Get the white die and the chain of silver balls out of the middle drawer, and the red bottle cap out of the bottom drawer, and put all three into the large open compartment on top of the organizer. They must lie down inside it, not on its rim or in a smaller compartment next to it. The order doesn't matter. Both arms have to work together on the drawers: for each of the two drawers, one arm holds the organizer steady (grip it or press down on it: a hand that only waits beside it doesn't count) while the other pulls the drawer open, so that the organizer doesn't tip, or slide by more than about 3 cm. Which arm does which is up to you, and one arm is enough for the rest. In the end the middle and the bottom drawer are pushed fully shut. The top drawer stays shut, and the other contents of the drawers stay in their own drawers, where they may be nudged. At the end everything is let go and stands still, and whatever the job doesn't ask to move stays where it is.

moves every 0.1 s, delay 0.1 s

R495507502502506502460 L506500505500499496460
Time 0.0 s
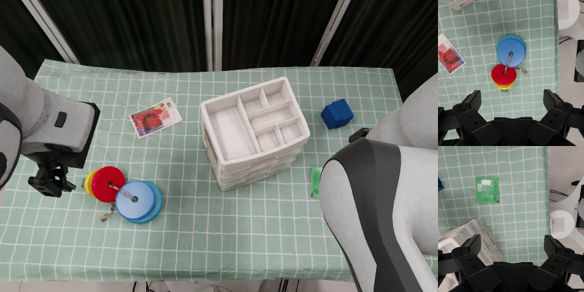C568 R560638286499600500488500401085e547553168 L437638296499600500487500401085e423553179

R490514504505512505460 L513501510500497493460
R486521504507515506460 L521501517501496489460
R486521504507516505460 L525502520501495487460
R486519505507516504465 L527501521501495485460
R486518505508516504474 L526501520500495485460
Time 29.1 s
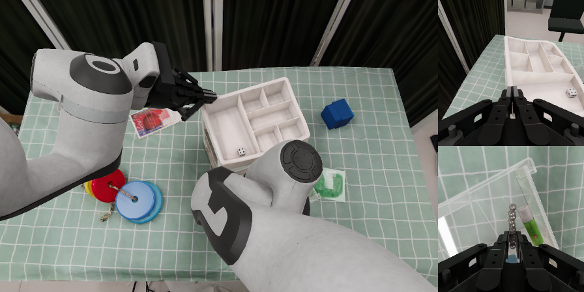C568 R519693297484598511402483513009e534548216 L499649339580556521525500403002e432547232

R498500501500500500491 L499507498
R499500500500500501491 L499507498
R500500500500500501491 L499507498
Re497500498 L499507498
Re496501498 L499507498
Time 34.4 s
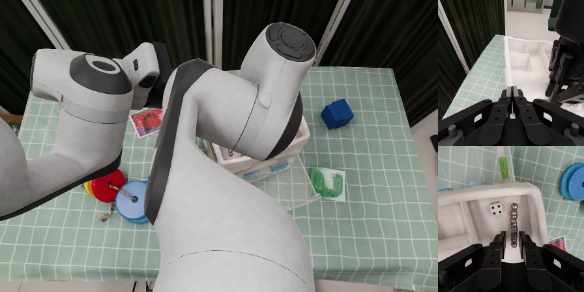C568 R508662322481598506403482485019e509557208 L499649339580556521525500403002e432547232

L499507498
L499507498
L499507498
L499507498
L499507498
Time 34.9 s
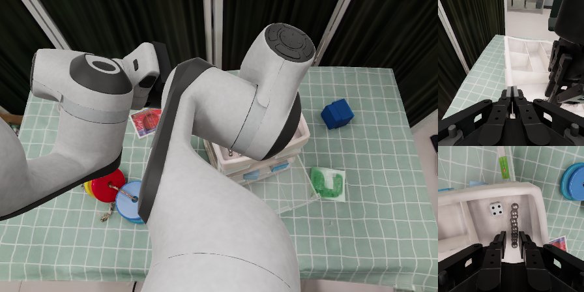C568 R508663323481598506403482485019e506559207 L499649339580556521525500403002e432547232

L499507498
L499507498
L499507498
L499507498
R500489499 L499507498
R500478498 L499507498
R506466489500499499509 L499507498
R513463480499499497509 L499507498
R524478463498497495506 L499507498
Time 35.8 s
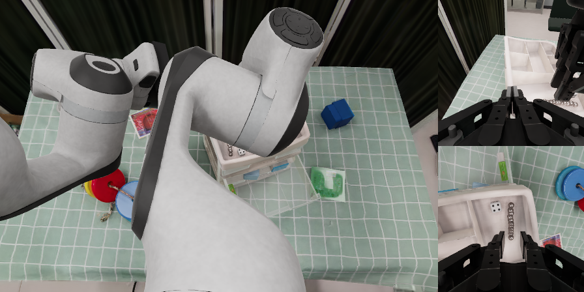C568 R511651319482598506403484484028e505560200 L499649339580556521525500403002e432547232

R531493453497495494500 L499507498
R535508449496494494500 L499507498
R535508452497494494500 L499507498
R531517457496495495500 L499507498
R530526459496495495500 L499507498
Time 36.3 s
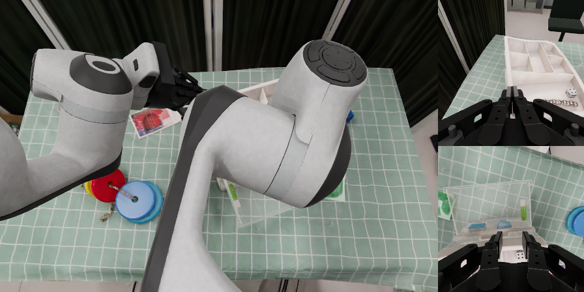C568 R527652295492600499403492475028e502565183 L499649339580556521525500403002e432547232

R528536462496495495500 L499507498
R528538466497496494500 L499507498
R525541467497496494500 L499507498
R524542470497496495500 L499507498
R516544481499497498500 L499507498
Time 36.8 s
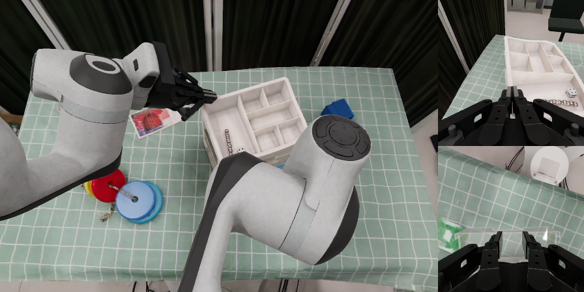C568 R540672276502600491405499468028e501567178 L499649339580556521525500403002e432547232

R508548490501498500500 L499507498
R501544501503499500500e505485531 L499507498
R500537505503500500500e503487536 L499507498
R495521517504500501500 L499507498
R491511524506500503500 L499507498
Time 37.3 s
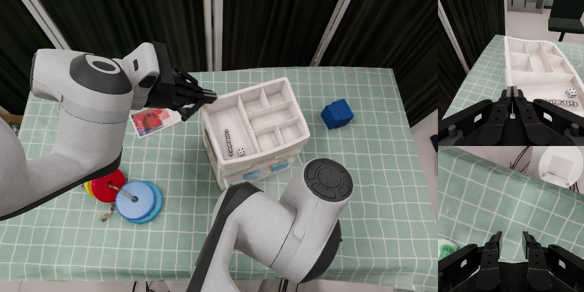C568 R542690275503600495406501467028e503563186 L499649339580556521525500403002e432547232

R491503528508500504500 L499507498
R492503523508499503500 L499507498
R490503526511499504500e508493517 L499507498
R488503530515500505500e515489522 L499507498
R491504526517500506500 L499507498
